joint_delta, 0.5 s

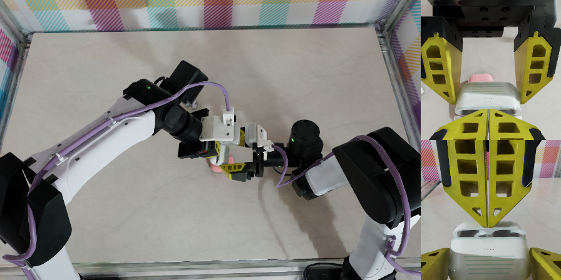R joints 21 113 31 72 -64 -7, 287 -38 103, 9 99 -8, 100 -9 -2, 60. L joints -38 108 89 -52 28 54, 289 -16 134, -7 -55 -83, -99 11 2, 0. Camera -6 2 812, 42 -1 -91, -3 -100 -1

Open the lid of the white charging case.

R500500500500501500459 L521483485465468524500
